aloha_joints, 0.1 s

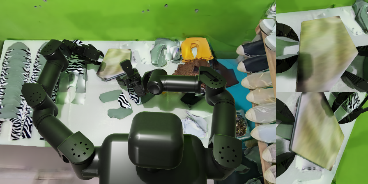R joints -76 -15 101 -94 -108 18 -51, 480 129 16, 57 35 -75, 54 -84 1, 72. L joints -69 49 -77 -57 6 -24 -61, 567 271 29, 16 -47 -87, -89 32 -34, 31. Camera -24 45 1207, 32 1 -95, 1 -100 0
[-1.210, 0.852, -1.348, -0.996, 0.108, -0.411, -1.068, 0.33, -1.333, -0.254, 1.766, -1.635, -1.881, 0.316, -0.884, 0.76]

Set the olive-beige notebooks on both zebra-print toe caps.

[-1.208, 0.845, -1.346, -1.006, 0.118, -0.418, -1.075, 0.33, -1.337, -0.247, 1.759, -1.630, -1.885, 0.316, -0.881, 0.71]
